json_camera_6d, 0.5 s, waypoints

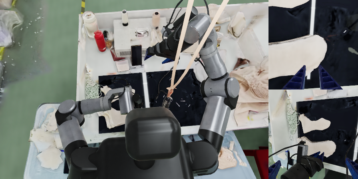R 99 -142 924, -47 23 85, 88 9 46, 103. L 2 109 1149, 14 16 98, 97 -21 -11, 23. Camera 1214, -2 -40 -92
{"right": {"position": [0.099, -0.142, 0.924], "rotation": [-0.028, -0.969, 0.244, 0.881, 0.091, 0.464], "gripper": 0.103}, "left": {"position": [0.002, 0.109, 1.149], "rotation": [-0.189, -0.964, 0.187, 0.972, -0.211, -0.105], "gripper": 0.023}}

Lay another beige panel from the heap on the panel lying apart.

{"right": {"position": [0.099, -0.142, 0.924], "rotation": [-0.027, -0.970, 0.243, 0.881, 0.091, 0.464], "gripper": 0.103}, "left": {"position": [0.050, 0.120, 1.213], "rotation": [-0.196, -0.962, 0.188, 0.970, -0.219, -0.106], "gripper": 0.023}}
